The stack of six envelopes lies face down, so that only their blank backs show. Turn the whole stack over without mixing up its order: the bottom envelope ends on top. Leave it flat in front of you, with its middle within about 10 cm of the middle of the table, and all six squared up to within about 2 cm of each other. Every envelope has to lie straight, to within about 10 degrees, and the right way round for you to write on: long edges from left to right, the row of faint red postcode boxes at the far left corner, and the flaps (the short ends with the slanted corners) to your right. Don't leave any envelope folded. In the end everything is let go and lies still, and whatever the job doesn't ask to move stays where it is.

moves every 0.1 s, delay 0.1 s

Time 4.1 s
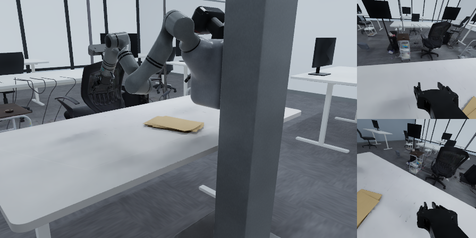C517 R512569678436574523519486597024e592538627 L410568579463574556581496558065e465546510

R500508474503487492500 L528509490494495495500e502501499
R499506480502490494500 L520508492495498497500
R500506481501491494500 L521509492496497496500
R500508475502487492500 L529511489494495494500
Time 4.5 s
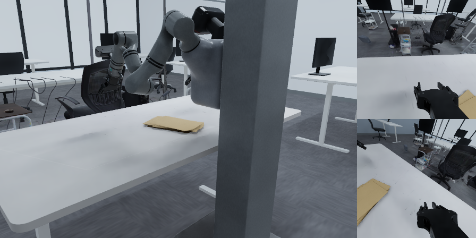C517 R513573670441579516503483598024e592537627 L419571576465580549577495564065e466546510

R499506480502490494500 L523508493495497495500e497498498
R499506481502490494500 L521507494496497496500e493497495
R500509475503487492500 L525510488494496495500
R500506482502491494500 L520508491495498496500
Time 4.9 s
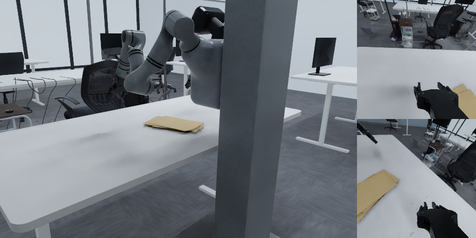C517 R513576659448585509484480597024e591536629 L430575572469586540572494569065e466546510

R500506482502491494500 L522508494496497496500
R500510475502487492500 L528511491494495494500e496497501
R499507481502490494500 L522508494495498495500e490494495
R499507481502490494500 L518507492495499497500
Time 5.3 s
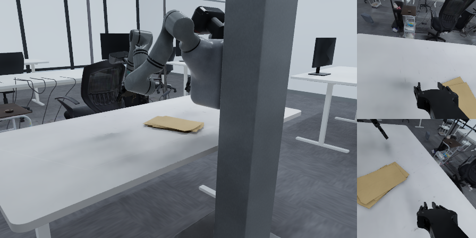C517 R513579652455589504469480593024e588535630 L439578569473591533569494572065e466546512

R499510475502487492500 L526511489494496495500
R498507481501491494500 L522509494496497496500
R499508481502491494500 L522509494496497496500e493496499
R500512475503487492500 L528512491494496494500e482489494
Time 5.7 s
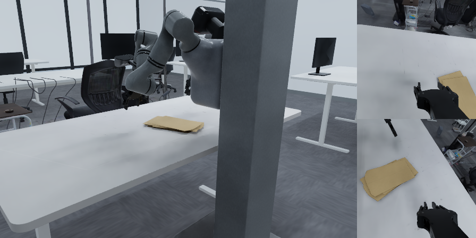C517 R514583644464593501454482587024e584535631 L449583566478594526563494577065e466546513

R498508480501490494500 L518508492495499497500
R498507482501490494500 L517508492495498497500
R500512476502487492500 L526513490494495494500e491494502
R499509481502490495500 L519509492495498496500
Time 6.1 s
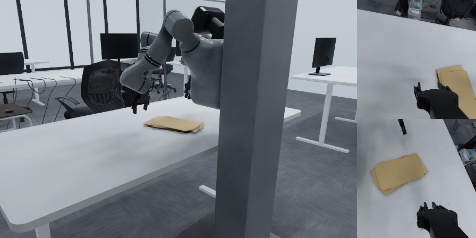C517 R514588634475597497438486577024e579534631 L459587562484597517558496581065e462543513

R499509482502490494500 L518509493495498497500
R500513476502487491500 L526513490494496495500
R498509480501491494500 L521510493496498495500
R499508483502492495500e488495502 L519510494496498496500
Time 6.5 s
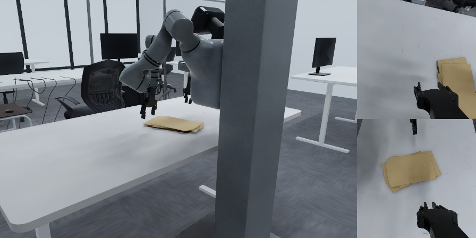C517 R514592626484599497427490568024e573534630 L467591559489599510555498583065e461543514

R500510482502490494500e487494502 L521512492495496495500e497498502
R499509483501490494500 L521511493495497495500e495496502
R498505490501494497500 L509505496
R499504492501495498500 L508504497498499499500
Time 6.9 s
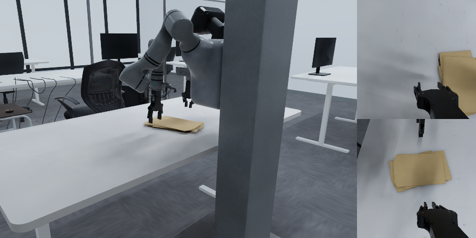C517 R514596620492600497419495558024e568533630 L474595557494600504551500586065e461542515

R500505491501495497500 L511506497498498498500
R500506490501495497500 L511506497498499497500e490493500
R499505492501496497500 L509505497e485489500
R499504494500496497500e493494503 L503503497498500500500
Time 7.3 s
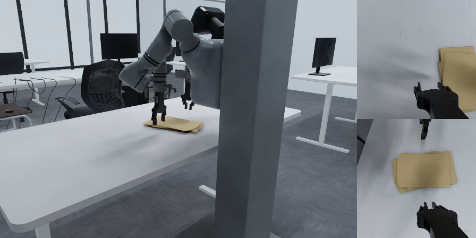C517 R514598617496600498415498553024e565533629 L478597555497600501549500587065e460541515

R499503494500496498500e494493504 L505503498498499499500
R500502496501497499500 L507504498e491492502
R500503495501497498500 L507504497499499498500e488490501
R499502495 L502502499
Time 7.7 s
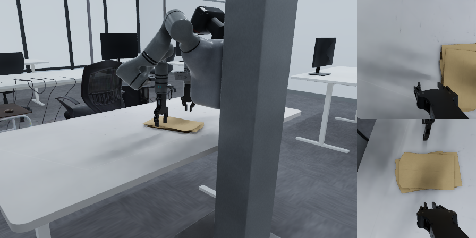C517 R514599615499600499413500549024e563531630 L481599554499600499548501588065e457539516

R499501497
Le496496502
Le496496502
hold
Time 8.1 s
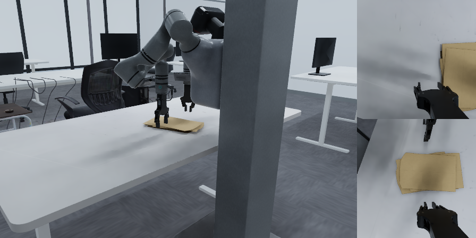C517 R514599614500600499413500549024e562531629 L481599554500600499548501588065e456538516

hold
hold
R497507494 L505507504
R495514488500499500500 L510514509499499500500
R495518488 L510517509
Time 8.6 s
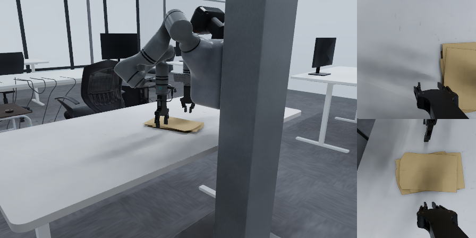C517 R513603612500600499412500548024e562533627 L483603556499600498547502588065e456538516

R498518493 L506517505e499499500
R499516496 L503515502e497498497
R499513497 L500511502501499500500
R500510498 L501509502
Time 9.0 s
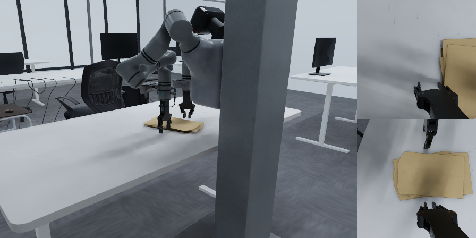C517 R512608610500600499412500548024e561535626 L484608558499600499547501588065e457539517

R500508498500499500500e501498502 L501509500
R500507498e500497503 L502507500
R499505501 L502506500
R500506501 L501507500
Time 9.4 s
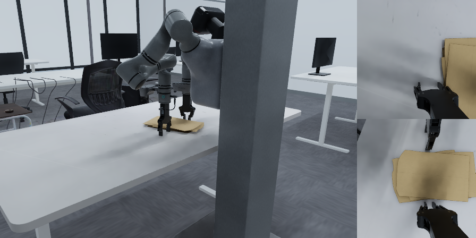C517 R512611610500600499412500547024e562535626 L485611558499600499546501589065e457539516

R500504501 L501504500
R500504500 L501503500
R501505499 L501504500
R501504499 L501504500
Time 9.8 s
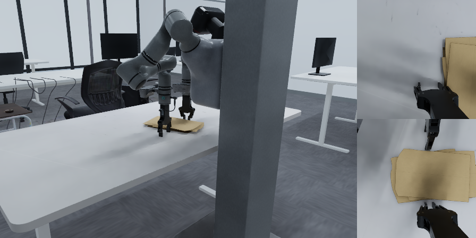C517 R512612610500600500412500547022e562535626 L484612558499600499547501588065e457539515

R501503499 L501504500
R501503499 L501504500
R502502499 L501504500
R502502499 L501504500
R502502499 L501504500
R502502499 L501504500
R502502499 L501504500
R502502499 L501504500
R502502499 L501504500
R502502499 L501504500
R502502499 L501504500
R502502499 L501504500
R502500499 L501501500
R502497499 L501499500
R500497497 L503499502
R497498496 L504499504
R496499494 L504499506
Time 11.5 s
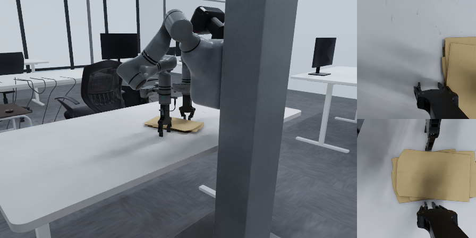C517 R512611609500600499412500547022e561535626 L485612558500600499547501588065e458540516

R497500494 L503500506
R497500495e496495503 L503500505
R498500496e496494504 L503499505
R498499500 L502499503
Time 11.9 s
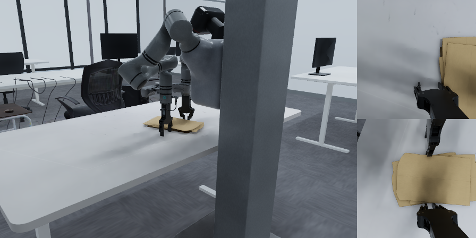C517 R511611607500600499412500547022e560534625 L486612560499600499547501588065e458540518

L502500502
L502500501
L502500501
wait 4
R499501499
R500502499
R499501498 L501499501
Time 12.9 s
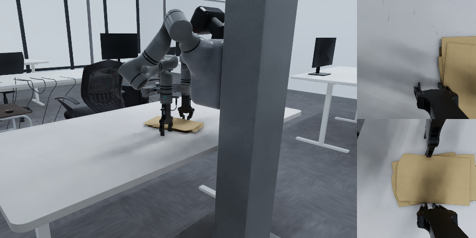C517 R511612607500600500412500547022e559533626 L486612560499600499546501589065e459540519

R499501497 L501499502
R499501497 L501500502
R499500497 L501500502
R499500497 L501500502
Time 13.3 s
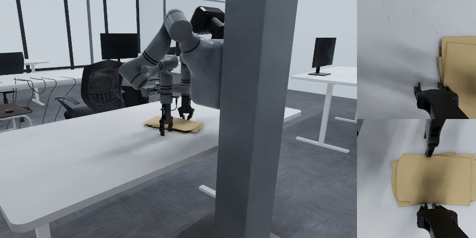C517 R511612607500600500412500547023e559533626 L486612560499600498547502588065e459540519

R499500497 L501499502
R499500498
R499500498
R499500498
R499500498
R499500498
R499500498
R499500498
R499500498
R499500498
R499500498499500500540
R499500498499500500540
R500500497499500500529 L501500502
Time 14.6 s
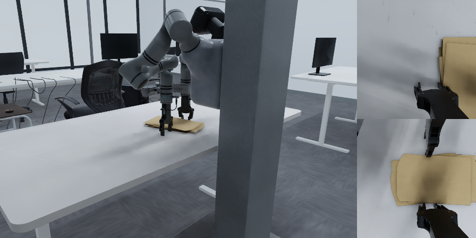C517 R511611607501600499412501547053e559533626 L487612561500600498547502588064e459540519

R500500500500500500511 L500500500
hold
hold
hold
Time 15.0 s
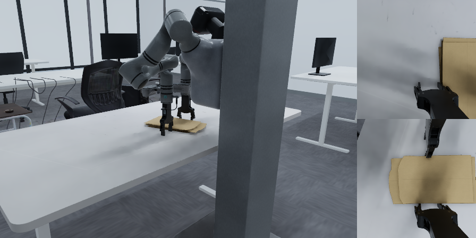C517 R511611607501600500412501547062e559533626 L487611561500600499547501588064e459540519

hold
R501499502 L498494498500500500460
R502498504499499499500 L498488497500500500460
R502499507 L495490495503507500460
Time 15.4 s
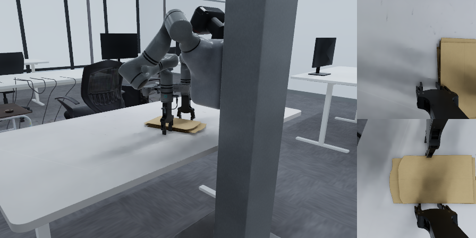C517 R511611606500600497411502546063e559533626 L487609562501600501547499588033e458539518

R502500510 L495495494506514499467
R502500508 L495497493507515499479
R502500507 L495495493508514499494
R502500507 L495495495508514500500
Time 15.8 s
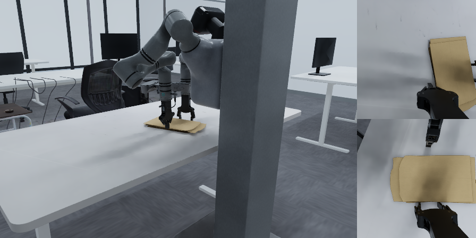C517 R511611606501600497411502546063e559533626 L488606562505599513565487575000e454537510

R502500507e499495505 L495495495508514500500
R502500506e499494505 L497496498509515501500
R501500503 L497498498508514501500
L498499500509514502500
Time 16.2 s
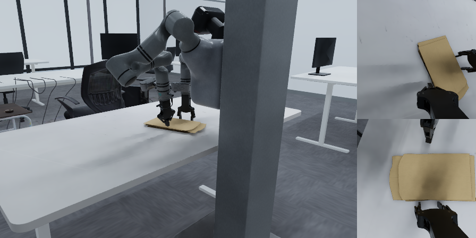C517 R511611608501600498411502546063e559532627 L488603563510596526580476555000e451533499

L498500500509514502500
L499502500509514503500
L498503501509513503500e504494473
L500503501509513503500e506494473
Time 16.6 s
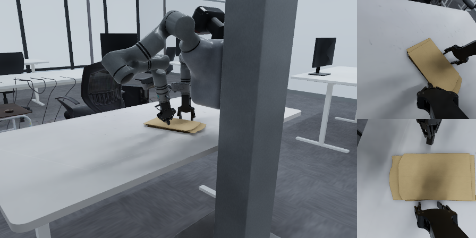C517 R511611608501600498411502546063e559531627 L490602566515591539591472531000e450529489

L499504501510512504500
L499505500510512505500
L498505500510512505500
L499505501510513505500
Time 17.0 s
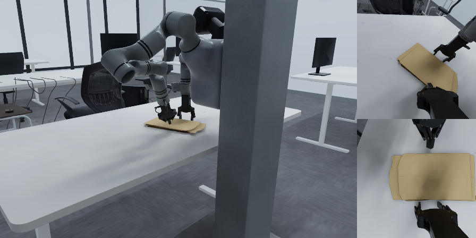C517 R511611608501600498411502546063e559531627 L491602569519583552596474507000e452526480

L499506501510512506500
L499506501510511506500
L500506501510511506500
R500501500 L500506501511511508500
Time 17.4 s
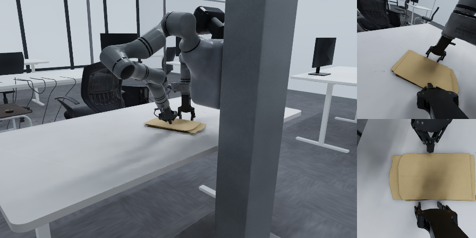C517 R511611608501600498411502546063e559531628 L492603572523574564597485483000e453523474

R500503500e499496503 L500506501511511508500
R500502500e499496503 L500506498506506504500
R500501501 L499506499506506505500
R500503500 L500506501509509508500
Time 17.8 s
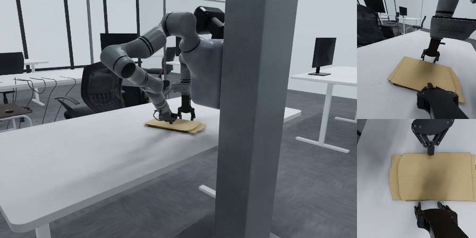C517 R511612608501600498411502546063e559530628 L493603574525567570596495471000e454523473

R500503500 L500506500506505505500
R501502500 L500504498
R501502500 L499504496
R500502500 L498505496
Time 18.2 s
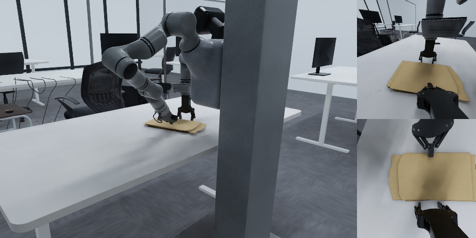C517 R511612608501600498411502546063e559530628 L493603574526563573594500467000e455523472

R500502500 L498505497
R501502500 L498505496
R501502500 L499503497
R500502500 L499502498
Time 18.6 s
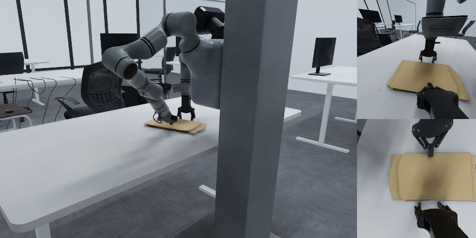C517 R511612608501600498411502546063e559530628 L493604574525564573594500467000e455523472

R500502500 L499501499
R501502500
R501502500
R500502500
R500502500
R501502500
R501501500 L499501499
R500499500 L499501498
R499499497
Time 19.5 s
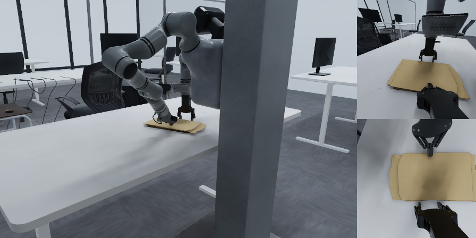C517 R511612608501600498411502546063e558530628 L492605573525564572594500467000e455523472

R498499495
R497500493
R497500493
R497500494500496500500 L500501500
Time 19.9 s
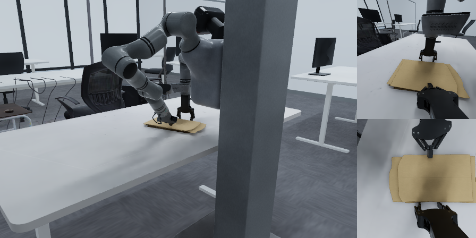C517 R510611606501600499412502547063e557530628 L492605573525564572594500467000e455523472

R497500496500491500500 L500502500
R498500497500493500500 L500504500
R499500498500497500500 L501505501
L501505500
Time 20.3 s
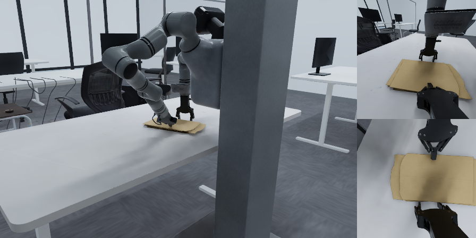C517 R510611606502600499408502539063e556530627 L492607573525565572594500467000e456523472

L501505499
L500505498
Re499496503 L500504498
Re499496503 L500504498
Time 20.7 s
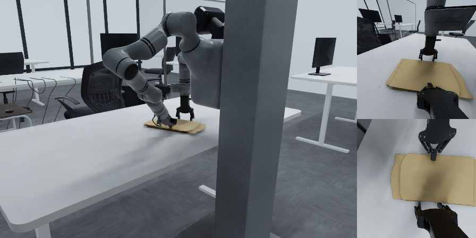C517 R510611606502600500408502539063e556530627 L492607573525563573594500467000e456524472

L500504498
L500504498
L499504498
L499503498
L499503498
L499504498
L499504498
L499503498
L499503498
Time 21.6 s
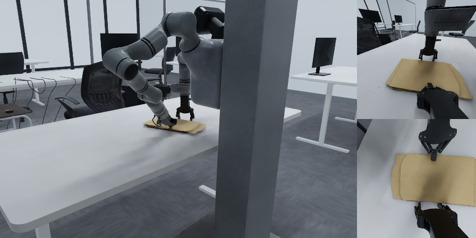C517 R510611606502600499408502539063e556529628 L492607573526563573594500467000e456524472

L499503498
L499503498
R499500498499498500500 L499504498
R498500497499496500500 L499504498
R498500496499496501500 L499504497
R498500495499496501500 L499504496
R497500494498497501500 L498504495
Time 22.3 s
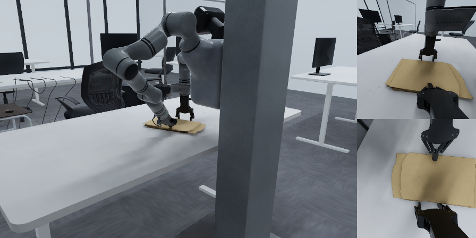C517 R509611606502600500406502534063e555528628 L492607573526563573594500467000e456524472

R497500494 L498504495
R498499494 L497504495
R498498494 L497504495
R498497494498499504500 L497504495
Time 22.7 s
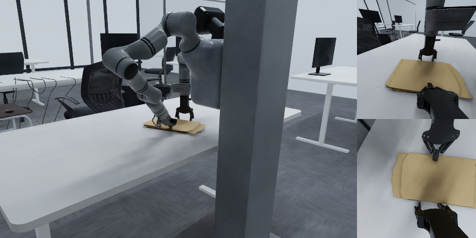C517 R509611605501600499406501534063e556529628 L492607572526563573594500466000e456524471

R498497494499499506500 L497504495
R499497494500502508500 L497504495
R499497494501503509500 L497504495
R499496493497506510500 L497504496
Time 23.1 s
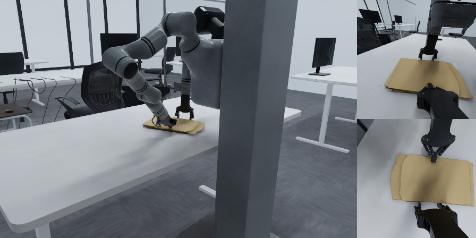C517 R508610604490600500407491536063e563531630 L492607571526563573594500467000e456523471

R498495492493510511500 L498503497
R499496493489508513500 L498503498
R498496496488505514500 L498503498
R497495498487506515500 L498503498
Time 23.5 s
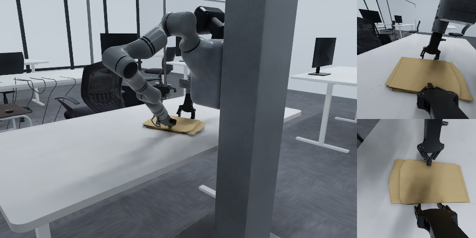C517 R509608602474596489413482547064e578534630 L492607571526563573594500466000e456523471

R498495498487506515500 L499504498
R499495498488506516500 L499504498
R499495498489506516500 L499504498
R500495498489506516500 L499504498
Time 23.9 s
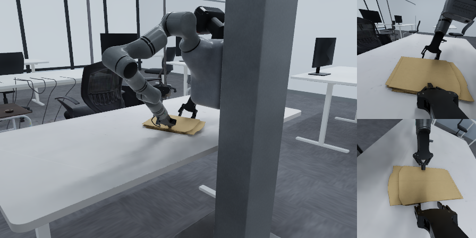C517 R508607602450584477423470556064e601535626 L491607571526563573594500467000e456523471

R501496498488507516500 L499504498
R501496498487508515500 L499504498
R502497498487508514500 L499504498
R502498498486508513500 L499504498
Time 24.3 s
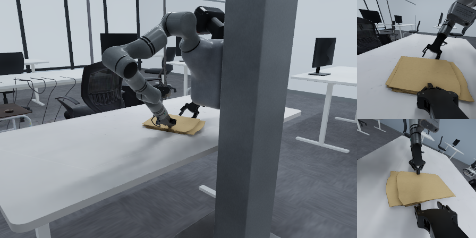C517 R508605602433568471434463565064e613535619 L491607571526563573594501467000e456523471

R503498497485509512500 L499504498
R502498494496503511500 L499504498
R501498491507496509500 L499504498
R500498489511492509500 L499504497
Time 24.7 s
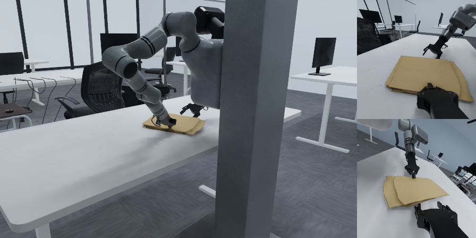C517 R508604602421555471443454568064e619537610 L491607571526563573594501467000e456523471

R500497488512491509500 L499504497
R501498487511492508500 L499504498
R501497486512492509500 L499504498
R502497486511492509500 L499504497
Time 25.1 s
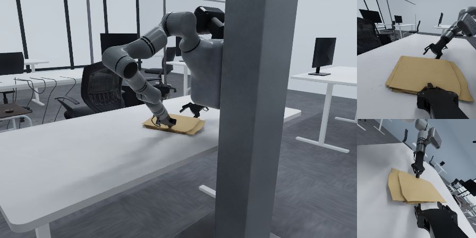C517 R508603601417549474445433549064e620540602 L491607571526563573594501467000e456523471

R502498485511491509500 L499504497
R502498484511491509500 L499504498
R501498484511491508500 L499504497
R501497485511491509500 L499504497
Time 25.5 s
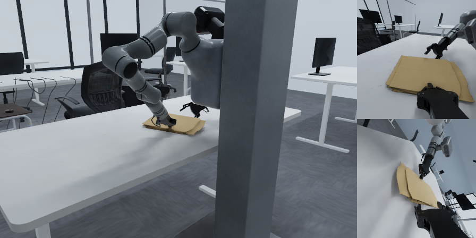C517 R507601598414543474450418528064e619543595 L492607571526563573594501467000e456523471

R502496486511491509500 L499504497
R502497488512492509500 L499504497
R502498488513492509500 L499504497
R502498488511492509500 L499504498
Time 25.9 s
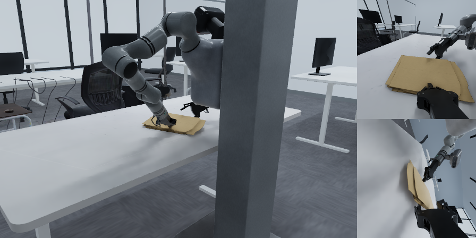C517 R507600595411537472461408505064e618545590 L492607571526563573594501467000e456523471

R502498488512491509500 L499504498
R501498488512491509500 L499504498
R501497489512492509500 L499504498
R501497489512492509500 L499504498
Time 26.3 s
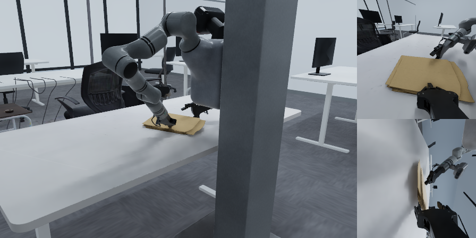C517 R507599593410530469474405482064e615546588 L492607571526563573594501467000e456523471

R501497489512491510500 L499503498
R501499491507494506500 L499503498
R501499494501498502500 L499504498
R502499495 L499504498
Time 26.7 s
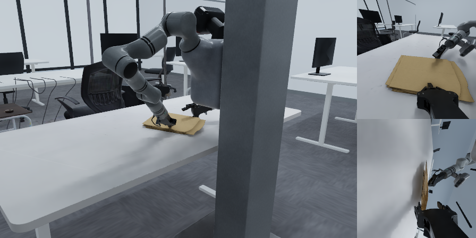C517 R507598591409526467484406470064e613548587 L492607571526563573594501467000e456523471

R502500495 L499504498
R502500495 L499504498
R503500495 L499504498
R502500495 L499504498
R502501496 L499504498
